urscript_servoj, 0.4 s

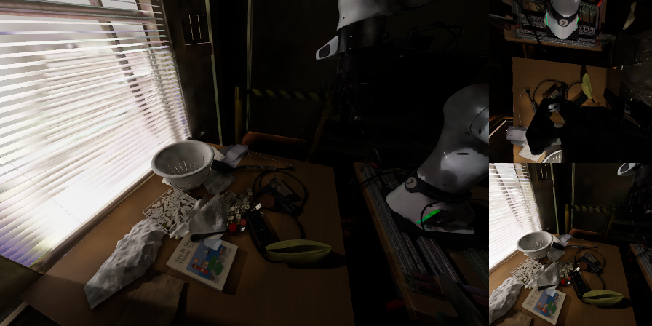R joints 2 -33 -6 -147 9 101 -6, 309 32 395, -21 23 -95, -1 97 24, 88. Camera 476 481 596, 20 -74 -64, -97 -26 1
servoj([0.0406, -0.5827, -0.0997, -2.5697, 0.1626, 1.7673, -0.1104])
rq_move(0)

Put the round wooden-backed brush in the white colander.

servoj([0.1253, -0.2392, -0.1048, -2.5800, 0.0928, 2.1872, -0.4742])
